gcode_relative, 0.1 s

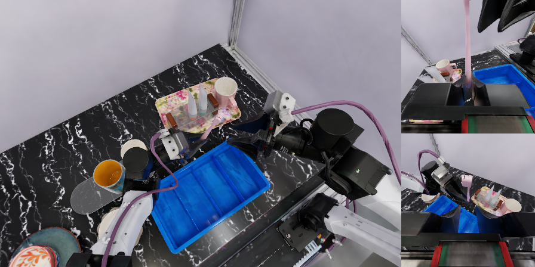R 289 -189 285, 82 56 -15, 56 -83 -4, 40. L 354 -146 194, -14 -98 10, -98 12 -17, 12. Camera 153 2 757, 35 -24 -91, -56 -83 0

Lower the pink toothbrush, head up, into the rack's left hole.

T1 G91 G1 X7.0 Y4.9 Z-3.1 A0.0 B0.0 C0.0 S40.1
T2 G91 G1 X0.0 Y0.0 Z0.0 A0.0 B0.0 C0.0 S0.0
